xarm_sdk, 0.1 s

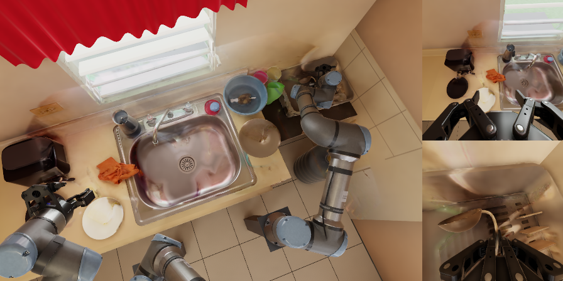R 691 -931 50, 32 -27 -91, -31 -94 17, 9. L 374 367 616, 48 1 -88, -2 -100 -2, 88. Camera 173 -26 1395, 28 -10 -95, -34 -94 0
right.set_servo_cartesian([690.9, -931.2, 50.4, 169.4, -22.7, -14.2])
right.set_gripper_position(85)
left.set_servo_cartesian([374.4, 366.6, 616.1, -178.7, -28.8, -1.6])
left.set_gripper_position(850)

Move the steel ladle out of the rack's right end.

right.set_servo_cartesian([680.1, -856.8, 57.5, 169.2, -23.0, -14.2])
right.set_gripper_position(1)
